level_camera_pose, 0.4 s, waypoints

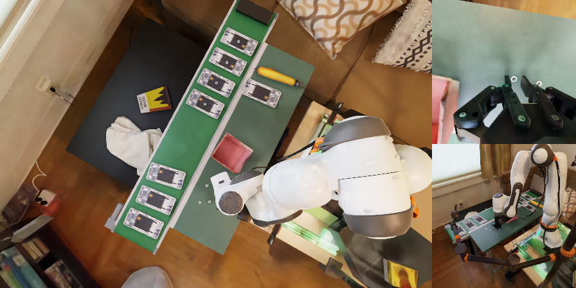R 42 1095 -103, 0 100 -2, -39 -2 -92, 27. Camera 1407, 0 100 10, 100 0 0
R510774224500600498461498408027

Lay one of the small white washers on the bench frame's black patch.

R510774225500600499460499408027
